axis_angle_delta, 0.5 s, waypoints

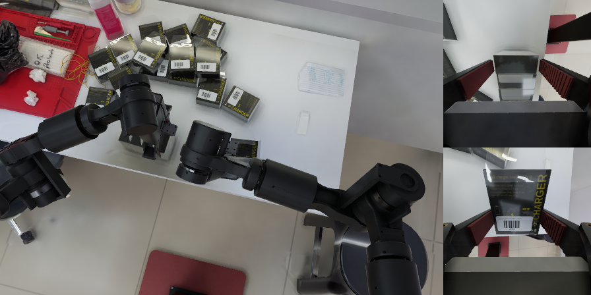R 462 -106 107, 35 -24 -90, 3 -96 27, 73. L 473 129 81, -1 0 -100, -100 3 1, 84. Camera 208 -105 1130, 26 6 -96, 23 -97 0

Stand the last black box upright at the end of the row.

right position: 0.1 1.4 0.7; rotation: -0.51 -0.37 0.78 5.6; gripper: 6.8
left position: 0.0 0.0 1.4; rotation: -0.90 0.01 0.43 0.3; gripper: 8.6
